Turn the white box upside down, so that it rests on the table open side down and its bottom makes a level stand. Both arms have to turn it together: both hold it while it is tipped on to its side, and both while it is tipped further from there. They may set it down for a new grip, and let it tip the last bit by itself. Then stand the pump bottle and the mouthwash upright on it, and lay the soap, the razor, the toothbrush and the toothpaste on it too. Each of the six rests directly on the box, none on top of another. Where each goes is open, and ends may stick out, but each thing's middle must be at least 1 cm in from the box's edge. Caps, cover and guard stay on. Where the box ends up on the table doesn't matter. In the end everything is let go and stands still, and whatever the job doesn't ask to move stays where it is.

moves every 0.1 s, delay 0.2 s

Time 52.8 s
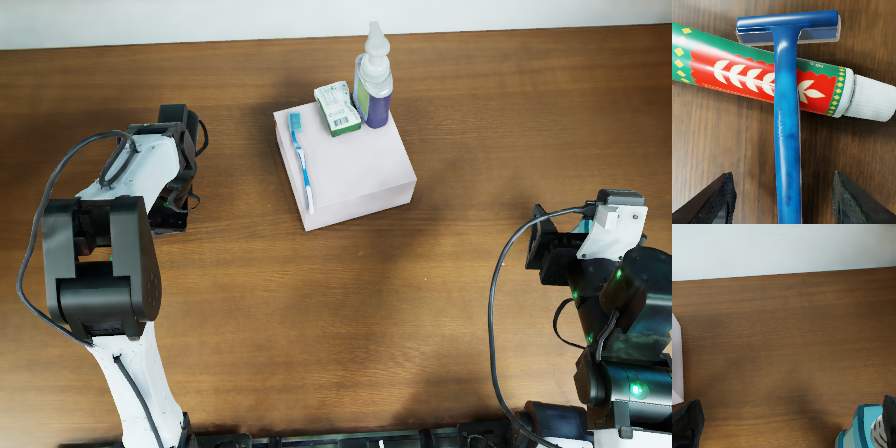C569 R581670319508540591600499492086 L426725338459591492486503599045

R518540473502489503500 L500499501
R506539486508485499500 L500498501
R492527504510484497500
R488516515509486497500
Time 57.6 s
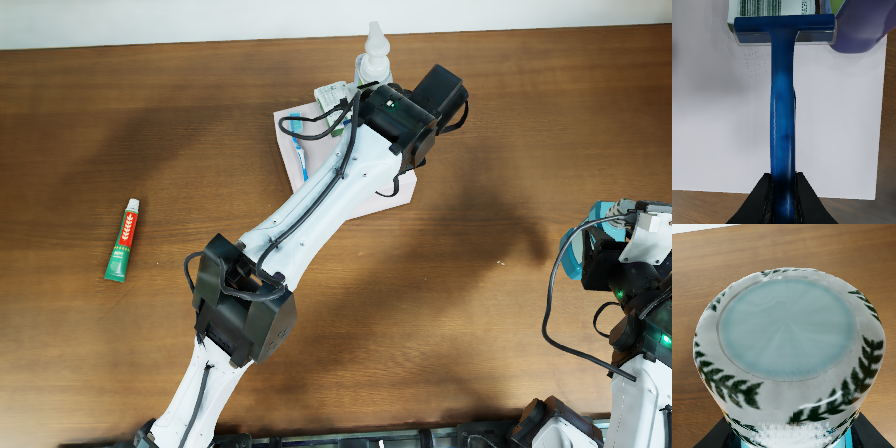C569 R596684324501549587600505496041 L517692352487591539594498535010

R490456510506502498490 L496529494494504502491
R498467506506503498490 L498518494496504501491
R501473504506503497490 L499512494496504500491
R502478503506502497490 L499508494496503500491
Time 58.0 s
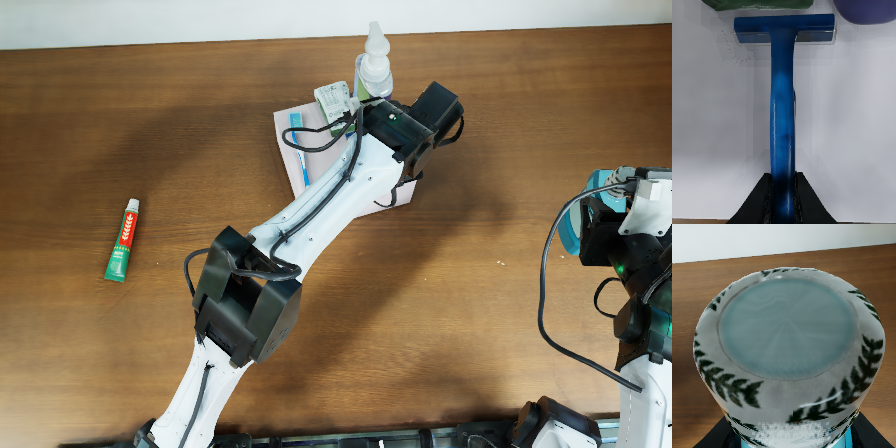C569 R590673328500548588600504497041 L517701351487592538594500533010

R501479502506501498490 L499505495497503500491
R501478502507500498490 L499505495497503500491
R500478503507500498490 L499505495497503500491
R500480502506499498490 L499502496498502500491
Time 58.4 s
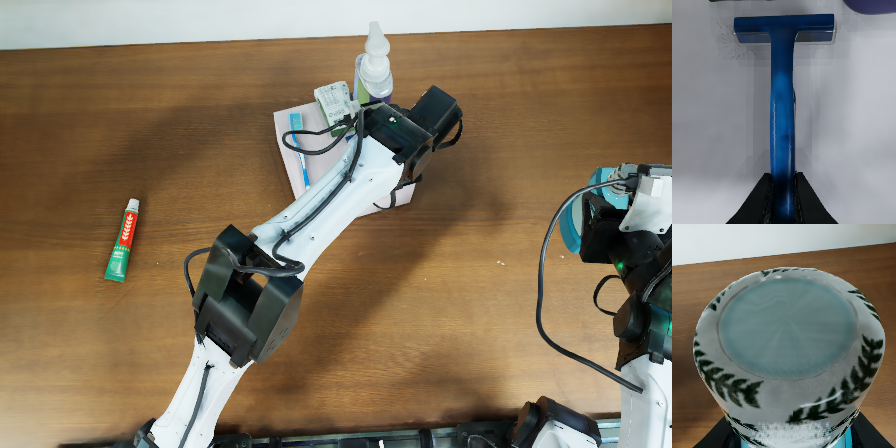C569 R591673328502548587600503495041 L517702351487592537595501532010

R500485502505499498490 L500500498
R499491502503499499490 L500500498
R499497501 L500500498
L500500498
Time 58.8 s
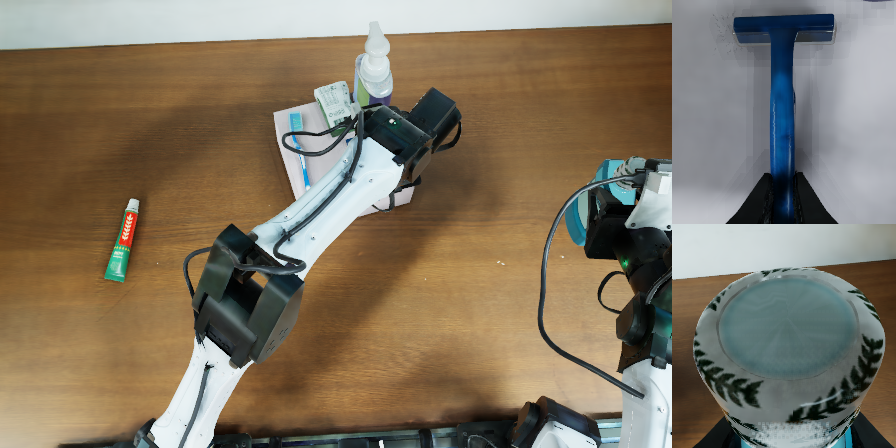C569 R591668328503544590600502495041 L516703350487592536595502530010

hold
hold
hold
hold
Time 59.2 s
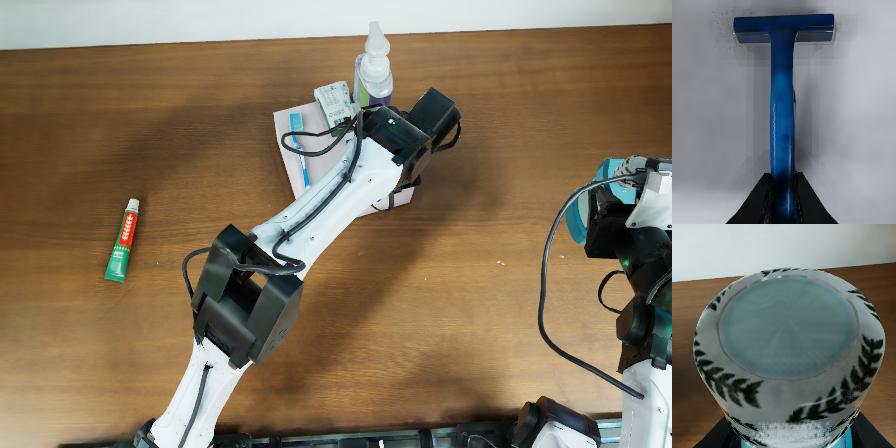C569 R591668329503544590600502496041 L516703350487593535595502530010

hold
hold
L499498500500500499520
L500496500500500499520
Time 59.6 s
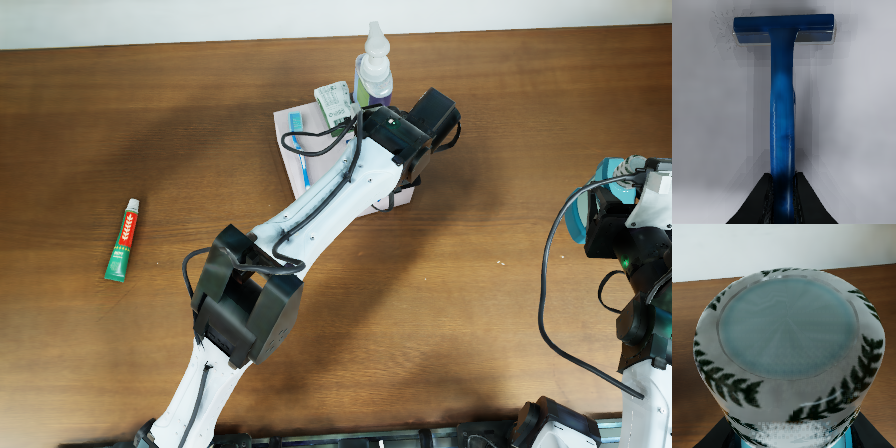C569 R591668329502544590600502496041 L516703350487593535595502530010

L500489501501500498514
L500482502503500498500
R492500503 L500456502508500494500
R484500507 L499430502514500491500
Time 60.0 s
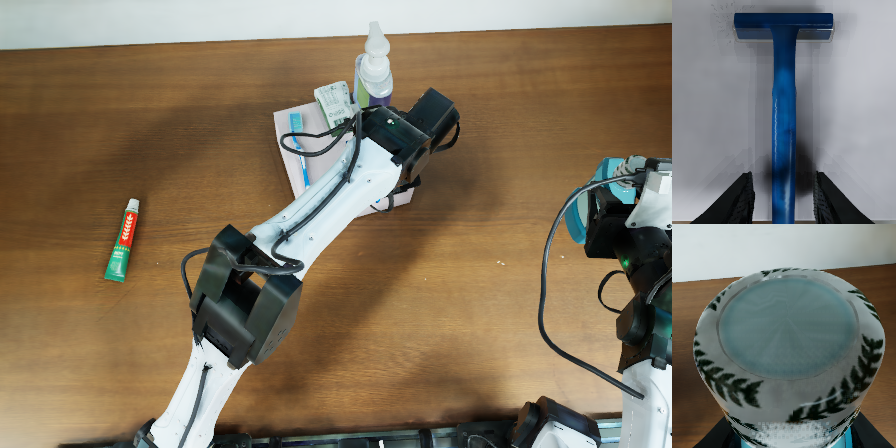C569 R591668329502544590600502496041 L517703349489593534595501530028

R467501514500498500490 L495410499518500488500
R458503518499498500490 L492405497519500487500
R447506523498497500490 L467437493514502492514
R443509527497498501490 L444471492509505498514
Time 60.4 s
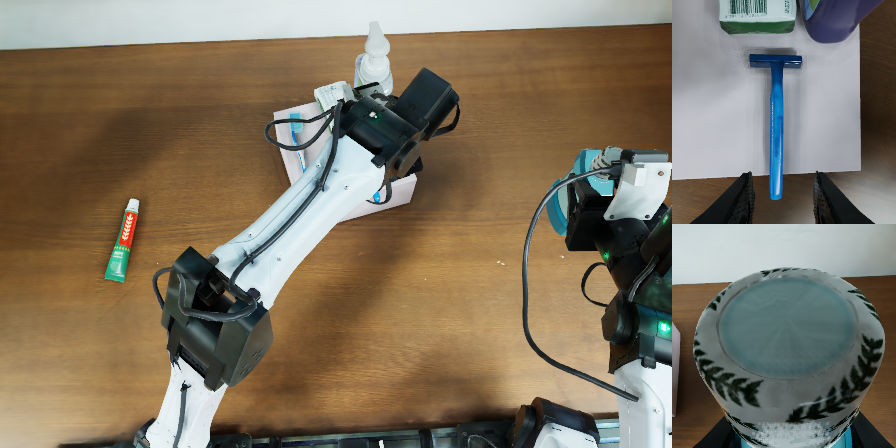C569 R581667332496542591600501504041 L516682349499589546595486529028

R441507530498499500490 L425506491503507505518
R441506531499499500490 L422522492500510509512
R442505531499499499490 L425525490497513510512
R441505531499499499490 L426521489497515510507
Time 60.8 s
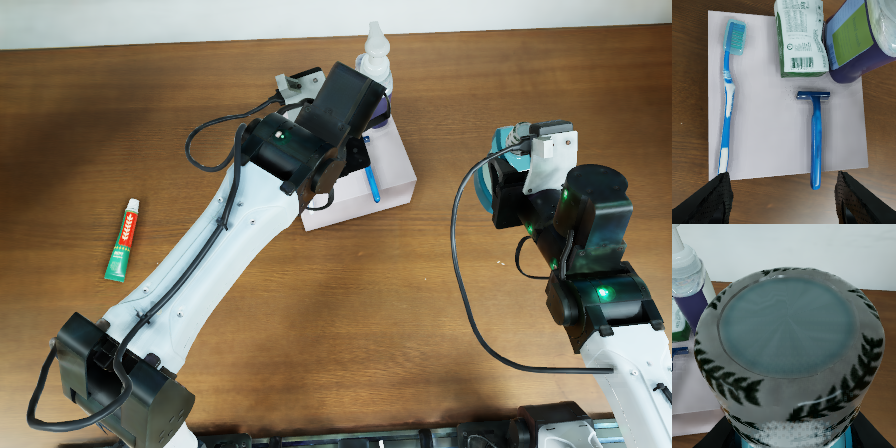C569 R552668342480543588598502521041 L493672345504583555595479525053

R447505528499499499490 L427513490498516509500
R453504525500500499490 L428509490498517509500
R469508519500501499490 L429516492496518508500
R480511515 L429526493494518508500
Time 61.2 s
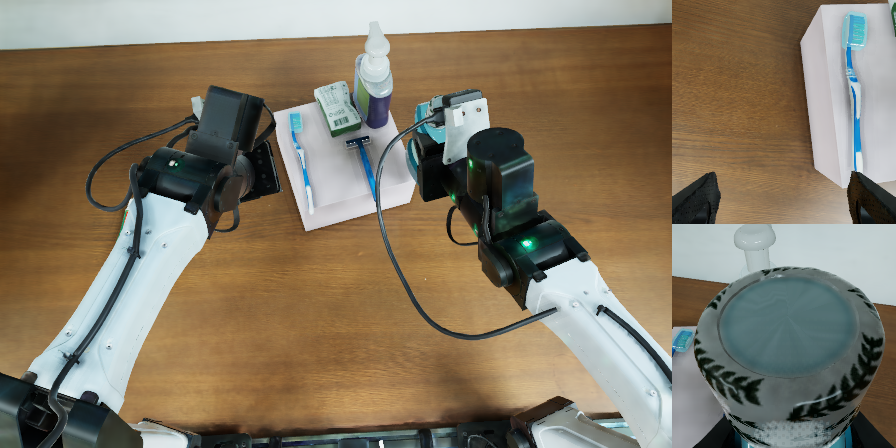C569 R530670351472544586595502530041 L464679340500586550598489519060

R493517510499503499490 L431536493494519506500
R499521507499504498490 L433539493495519505500
R504523504499504498490 L437544493496519504500
R508529501499504498490 L440550493496519504500
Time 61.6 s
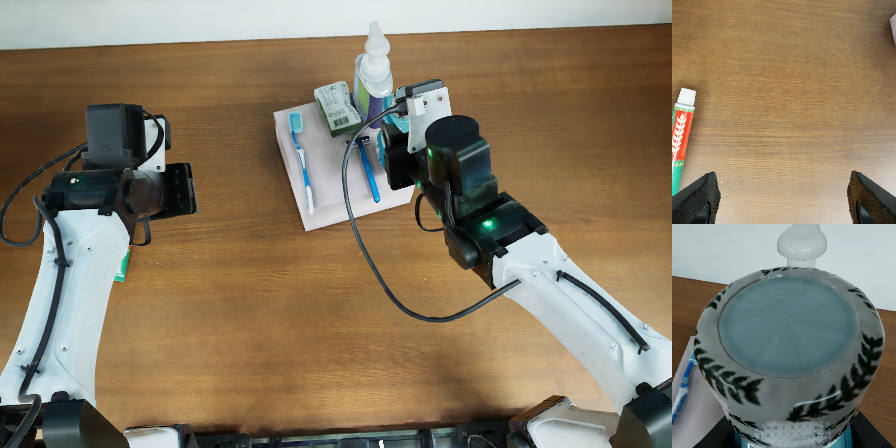C569 R523672356470542586595502532041 L437688336500589545599495510060

R510537498497504497490 L450553494496518503500
R512544496494504496490 L458551495497516502500
R511539495494503496490 L474547500498514501500
R510529495495503496490 L486547503498511500500
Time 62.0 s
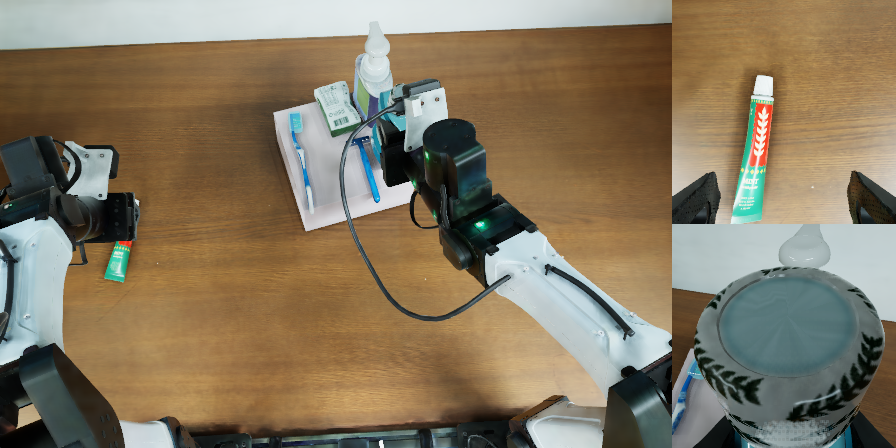C569 R522676357469539587595503532041 L417702333501590543600499499060

R510522496496503497490 L498546505498508499500
R510520496496503497490 L503545505497505499500
R510520496496503497490 L505540504497503498500
R510521496496503497490 L505536504497502498500
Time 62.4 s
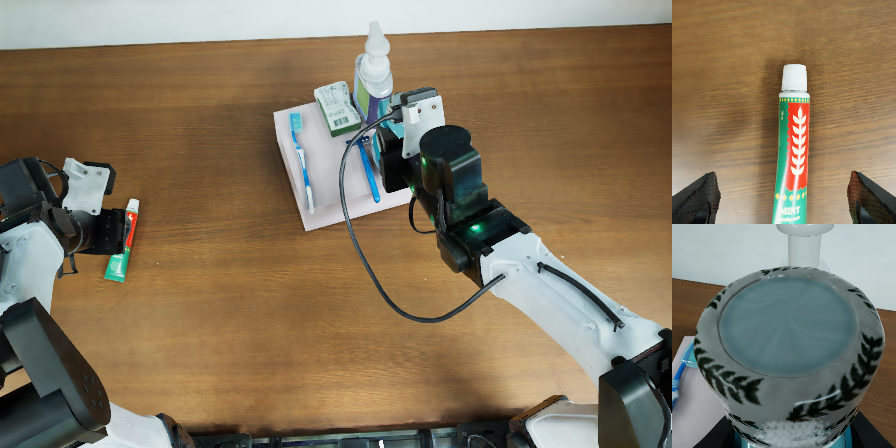C569 R522678357470540587595502532041 L413714334503590544600501492060

R509517497496503497490 L504529503497501498500
R508511499498503498490 L505524503497501498500
R507508500498503498490 L505518502497501498500
R507508500498503498490 L505515502498501498500
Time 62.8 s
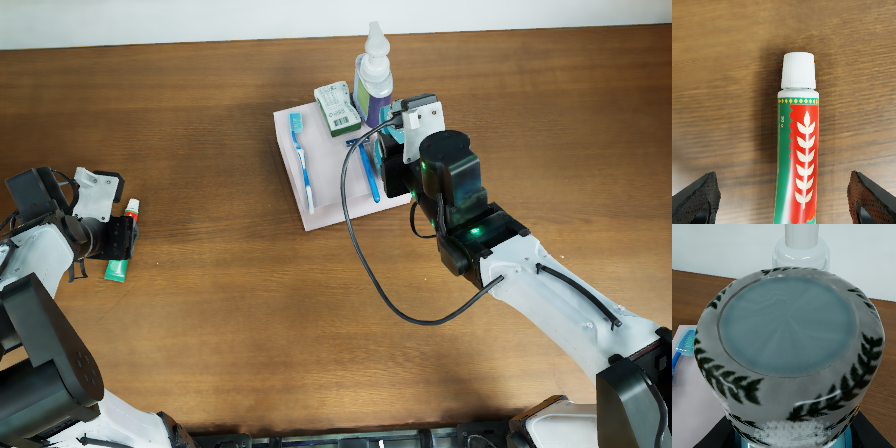C569 R523681356470542586595502532041 L412721334503590543600501492060

R506507500498502498490 L504513502
R505507499498502498490 L505512502
R505507499499502498490 L505512502497501498500
R504507499499501498490 L505512502497501498500
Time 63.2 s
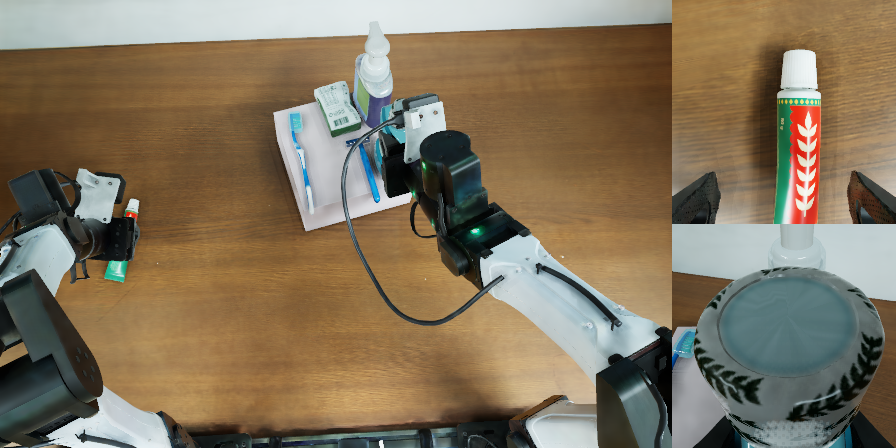C569 R524681356471542586595503531041 L412722335503590543600501492060

R504507499 L503509502
R504506499 L501502503
R504506499 L499498504
R503506499 L499497504
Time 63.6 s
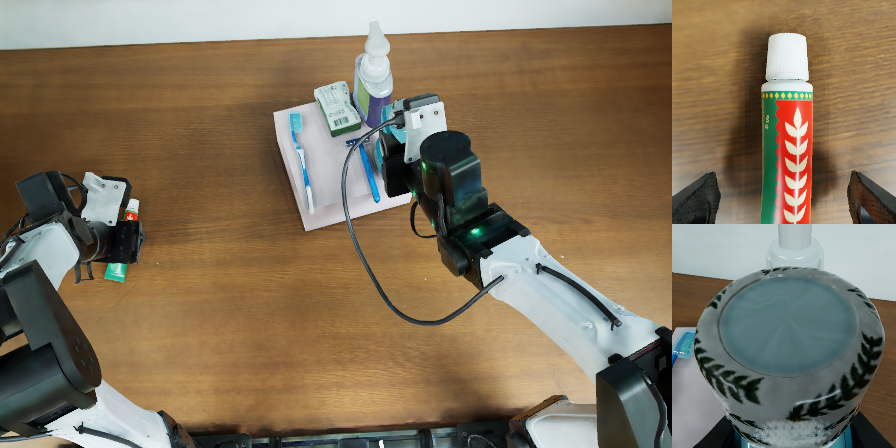C569 R524681356471542586595503530041 L414726334505591540600499491060

R503506499 L499497504
R503506499 L498497504
R503506499 L498497504
R503506499 L499498503
R503506499
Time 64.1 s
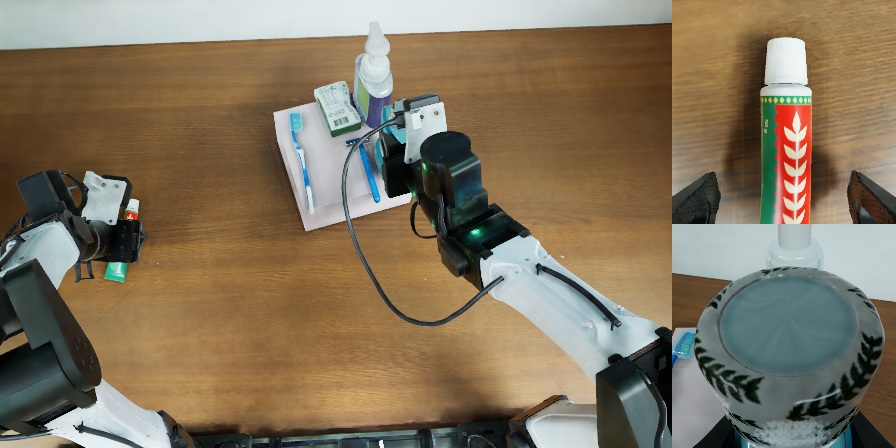C569 R524681356471541586595503530041 L414725335505591541600499490060

R503505499
R503505499
R503505500
R503505499
R503505499
R502505499
R502505499
R502504500
R502504500
R502504500
R502504500
R502503500499501498530 L500500499500500500460
R502501499499501498530 L500500499500500500460
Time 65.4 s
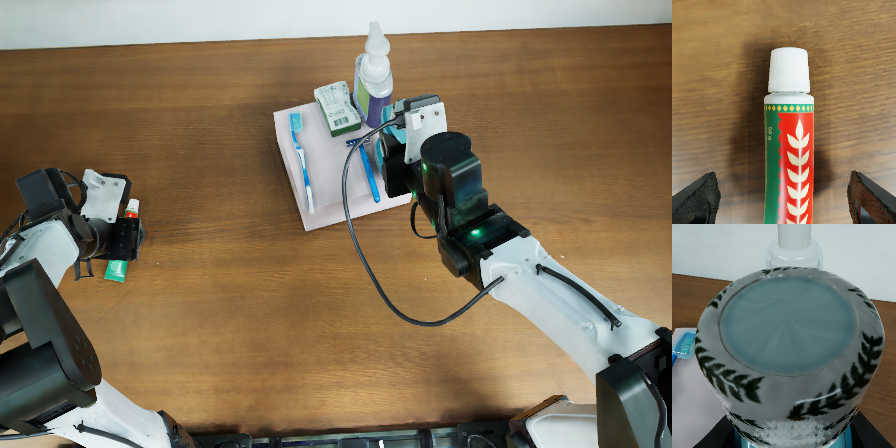C569 R524681356471541587595503530041 L414725335505591541600499490060

R501500500499501499525 L500500499500500500462
R487482503504497505500 L500500499500500500479
R486454493509495509500 L498476503507500502481
R489431482514495512500 L497451506514501504482
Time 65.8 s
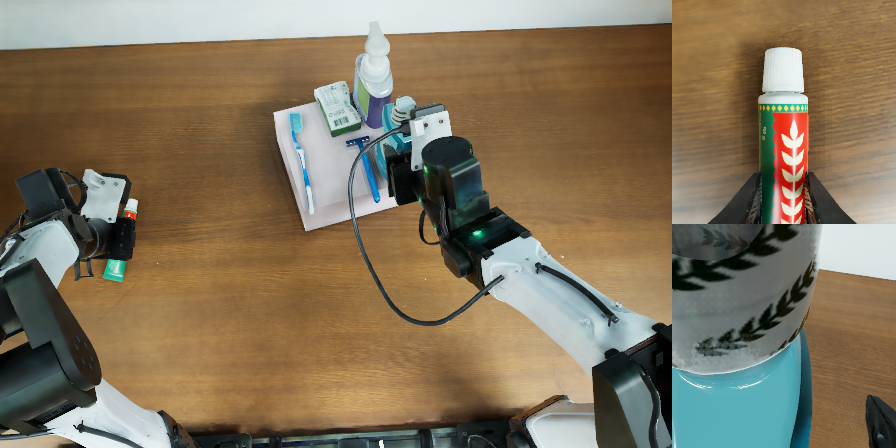C569 R529687355479548585597496526070 L414725335505591541600499490019

R495417465515495513508 L506430506518501504481
R496413454516495514508 L516421503518500502490
R503428447511494512510 L536432501510497499490
R506442443507493510507 L554444502503494496490
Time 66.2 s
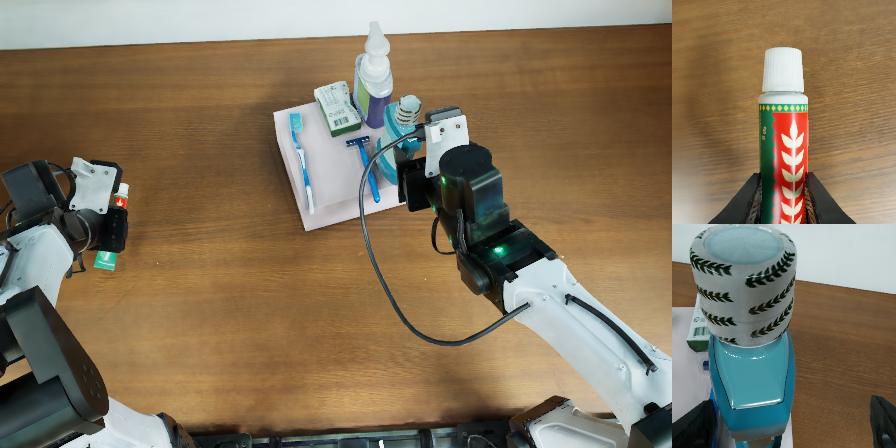C569 R534676348480543588597495524075 L414711338502586552599504490019

R515459461505493509500 L562458509497490496490
R523469481504493508500 L558465514495485498490
R517488496499492506500 L559469516496482500490
R502500501496488506500 L561473517498479502490
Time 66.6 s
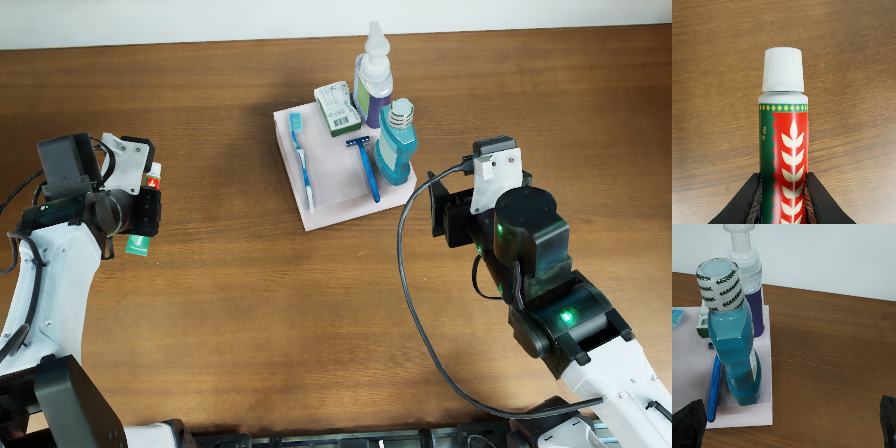C569 R546666333483541590598495521083 L435696339507586550599499489019

R485493501499486507500 L563484518498478502490
R477486500502486508500 L564492519498476502490
R474479498505487509500 L563497519498475503490
R475477498506489509500 L564497520500475503490
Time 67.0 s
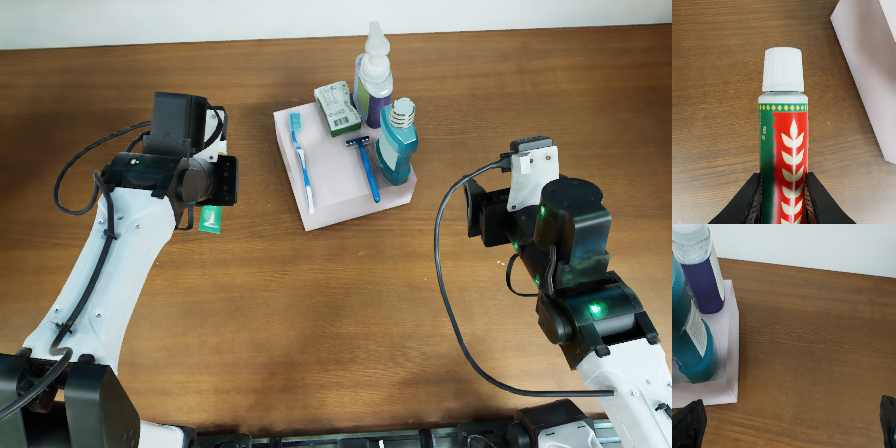C569 R555671334485549586598494520083 L466689345503590544600497499019

R477477499506490509500 L561497521502476503490
R477475499506491509500 L558496522503477502490
R479476499506492509500 L543499520503480502490
R484478500505494507500 L531502518504483502490
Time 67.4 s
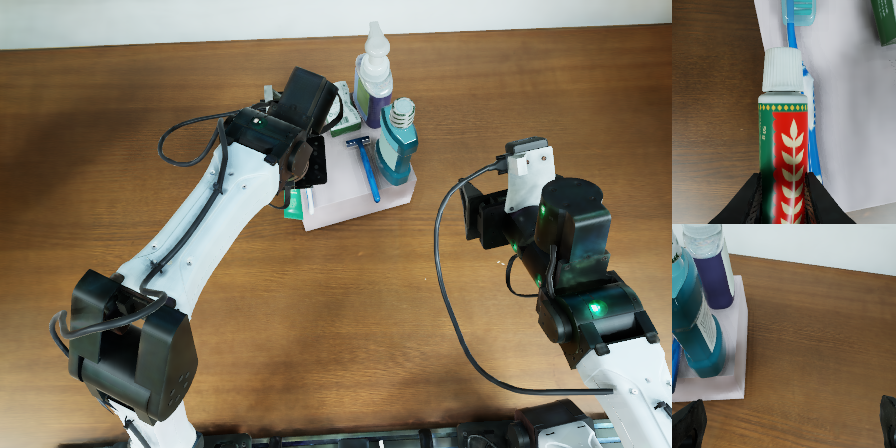C569 R554671334481549585597496524083 L492691350494592538599500515019

R487481500504495506500 L513507514504487502490
R492486500503497504500 L504511511504490503490
R496492500 L495514509504493503490
R498496500 L493515509504495503490
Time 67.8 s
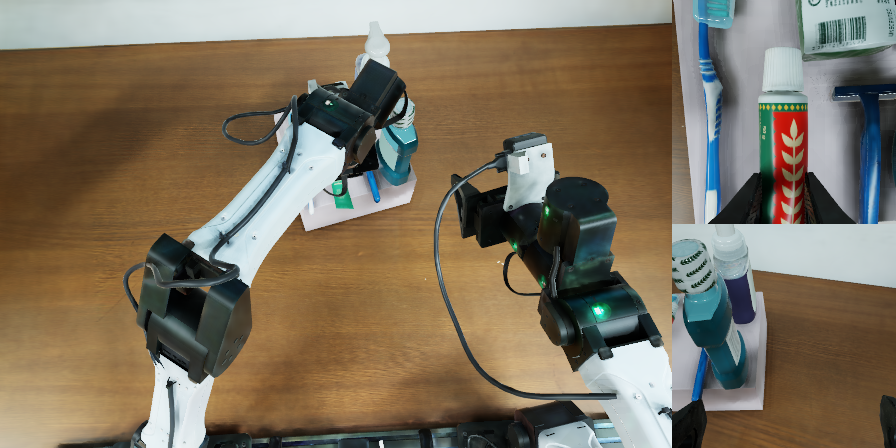C569 R550666333474544586596501528083 L502694353490593537597500526019

L489518505503497504490
L485525501500497505490
L485519500500498505490
R502501501 L488512499500498505490
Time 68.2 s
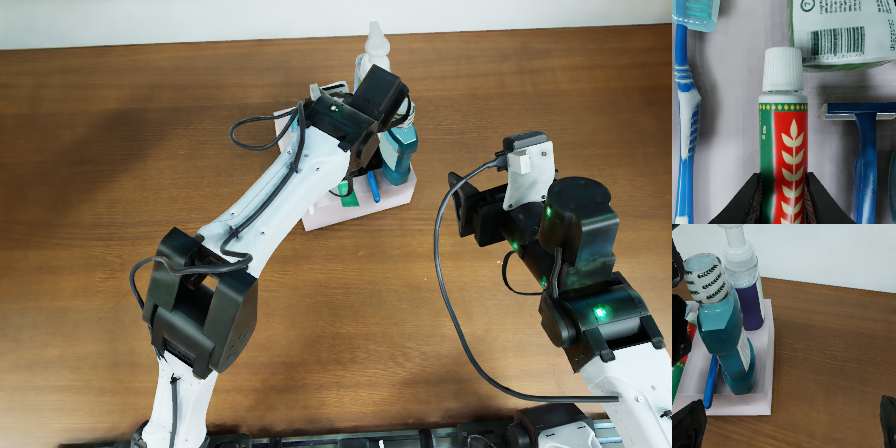C569 R549665333473543586596502529083 L503698355491591540596497528019

L489507500500498505490
L489505500500498504490
L489505501500498504490
L489505500500499504490
